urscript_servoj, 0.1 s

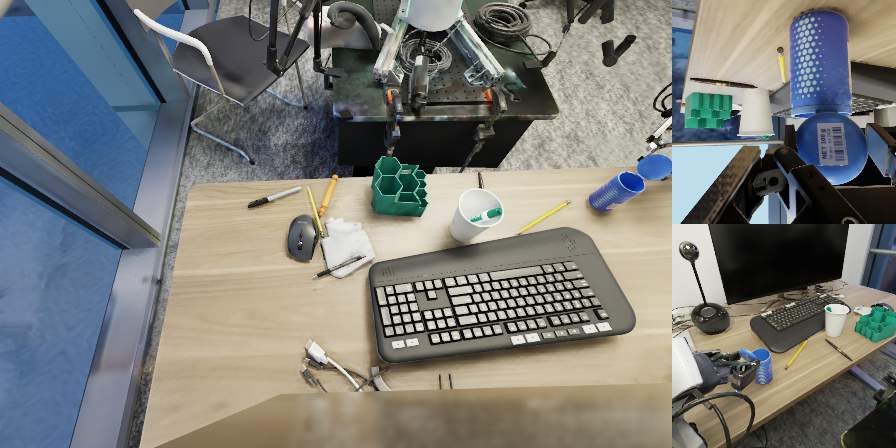R joints 76 81 -40 -54 -16 96 121, 544 416 114, 45 -78 -44, 87 50 -1, 55. Camera 958 -261 651, -44 0 -90, -2 100 1
servoj([1.3284, 1.4177, -0.7024, -0.9398, -0.2786, 1.6681, 2.1116])
rq_move(96)

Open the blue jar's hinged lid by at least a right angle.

servoj([1.3310, 1.4123, -0.7003, -0.9500, -0.2806, 1.6723, 2.1133])
rq_move(24)
